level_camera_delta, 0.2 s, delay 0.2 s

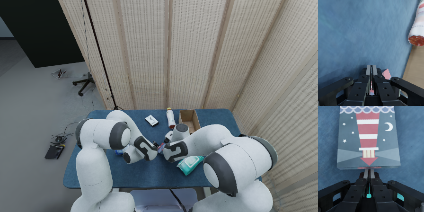R 113 999 498, -4 100 3, 67 1 74, 1. L -17 1063 592, 55 61 58, 42 -79 43, 1. Camera 1085, 0 72 70, 100 0 0

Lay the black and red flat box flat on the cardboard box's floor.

R482472516500500500499 L503500499500501499499
